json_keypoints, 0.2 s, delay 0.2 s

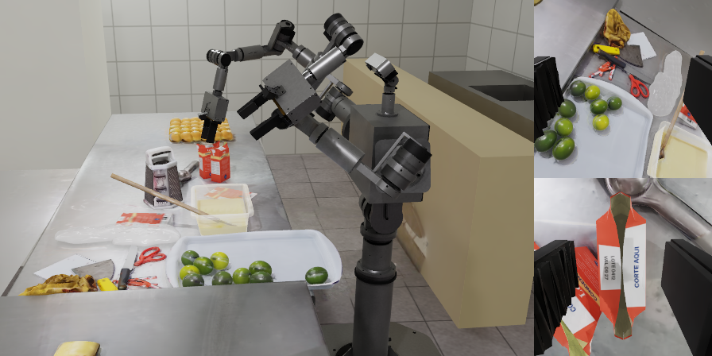R 509 -371 157, 24 9 -97, 32 -95 0, 49. L 409 428 420, 80 1 -60, 30 -87 39, 72. Camera 514 1774 774, -10 -93 -34, -99 11 0
{"right": {"points": [479.8, -380.9, 272.7, 497.8, -338.0, 156.9, 519.8, -403.0, 156.6]}, "left": {"points": [312.5, 427.0, 491.7, 422.5, 387.9, 438.0, 395.0, 468.0, 402.1]}}

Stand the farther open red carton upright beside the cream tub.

{"right": {"points": [481.4, -378.4, 247.9, 498.5, -336.1, 131.8, 521.1, -400.3, 131.7]}, "left": {"points": [312.3, 425.7, 493.3, 422.3, 386.5, 439.8, 394.9, 466.6, 403.8]}}
